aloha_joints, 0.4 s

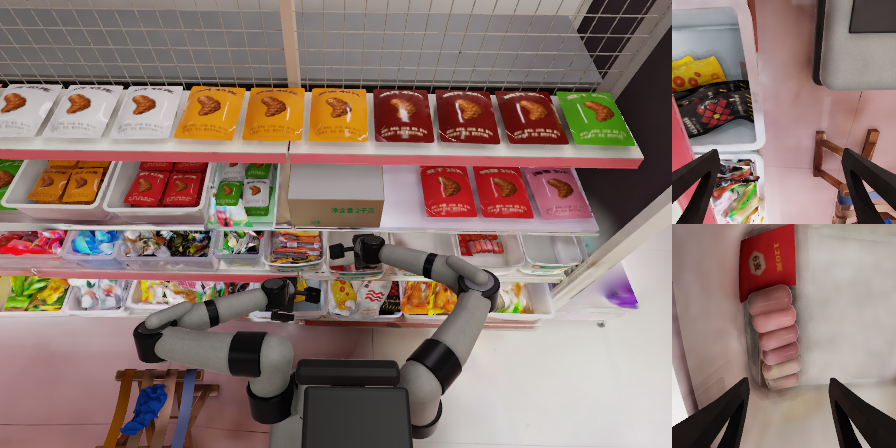R joints -77 34 -80 -104 12 53 -50, 451 -57 331, 16 2 -99, 98 11 16, 58. L joints -54 73 -75 -142 -6 58 -59, 297 180 294, -2 -1 -100, -100 0 2, 90. Camera -156 21 1486, 54 1 -84, 3 -100 1
[-0.949, 1.266, -1.303, -2.470, -0.111, 1.004, -1.024, 1.00, -1.336, 0.600, -1.405, -1.823, 0.206, 0.928, -0.872, 0.64]

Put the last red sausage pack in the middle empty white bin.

[-0.949, 1.266, -1.303, -2.470, -0.111, 1.004, -1.024, 0.99, -1.300, 0.515, -1.412, -1.654, 0.175, 0.833, -1.007, 0.66]
